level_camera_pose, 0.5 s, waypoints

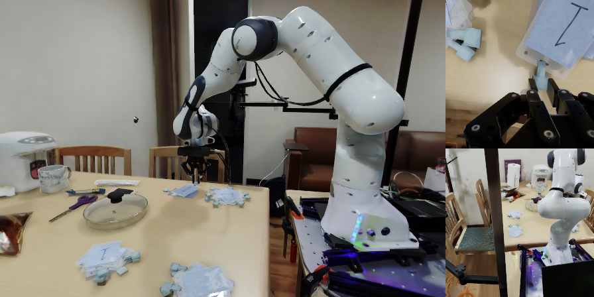R -119 384 981, 0 100 2, -100 0 8, 20. Camera 417, 0 23 97, 100 -1 0
R470596495500600502400500508020

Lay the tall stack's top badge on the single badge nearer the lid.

R469597495501600500400501509000
